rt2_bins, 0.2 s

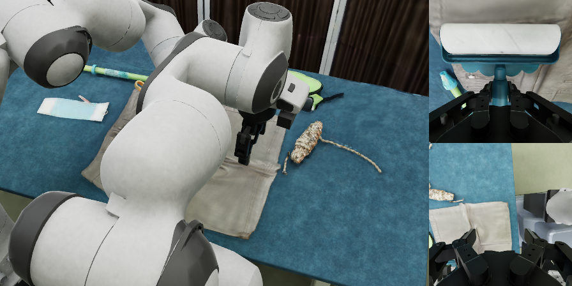R 319 -250 303, -5 1 -100, -100 2 5, 85. L 546 71 68, -3 42 -91, -100 -8 0, 25. Camera -307 -431 1131, 57 24 -78, 39 -92 0

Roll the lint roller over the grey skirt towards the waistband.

0 128 128 128 128 128 128 0 127 148 128 128 129 127 255
